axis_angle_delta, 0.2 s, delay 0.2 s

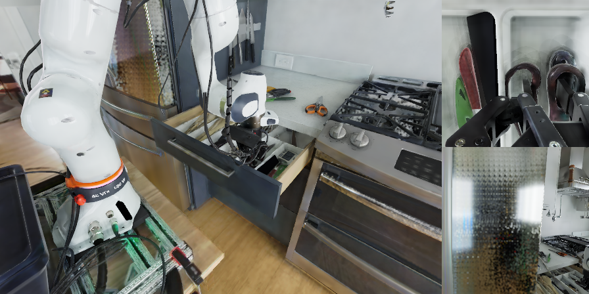R 481 -108 -117, 3 -3 -100, -8 100 -3, 34. Camera -57 -517 426, 55 60 -58, 73 -69 -2

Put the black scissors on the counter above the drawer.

position: -2.1 -0.2 10.6; rotation: 0.42 -0.90 0.13 3.3; gripper: 0.0
